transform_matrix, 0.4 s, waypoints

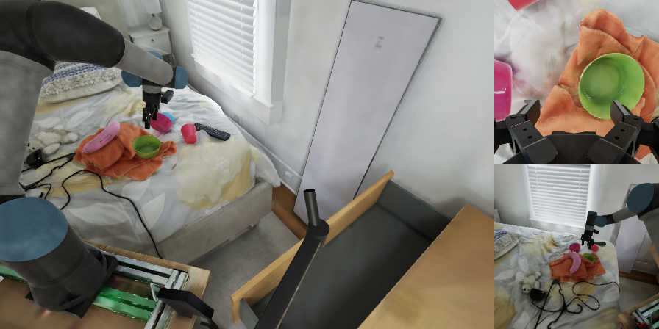R 686 198 109, -16 20 -97, -97 -20 12, 84. Camera -171 -470 752, 72 19 -67, 25 -97 0
matrix: 0.169 -0.972 -0.162 0.686 -0.960 -0.200 0.197 0.198 -0.224 0.123 -0.967 0.109; gripper: 0.084

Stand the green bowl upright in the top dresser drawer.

matrix: 0.170 -0.954 -0.246 0.672 -0.965 -0.212 0.152 0.206 -0.197 0.211 -0.957 0.046; gripper: 0.040
